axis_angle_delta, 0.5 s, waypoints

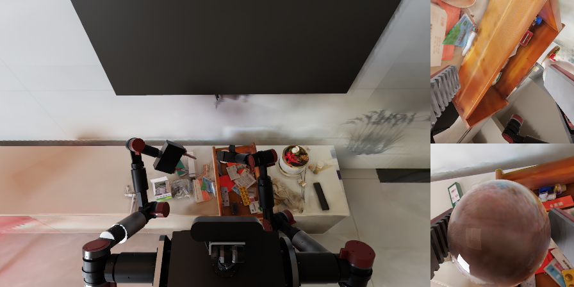R 515 -15 230, 55 33 -77, 8 -94 -34, 66. L 485 161 204, 4 -77 -64, 58 -51 64, 70. Camera -102 19 1236, 57 1 -82, 0 -100 -1

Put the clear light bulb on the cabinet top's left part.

right gripper: 5.4
left position: 2.9 -9.9 4.1; rotation: -0.76 0.58 0.30 32.4
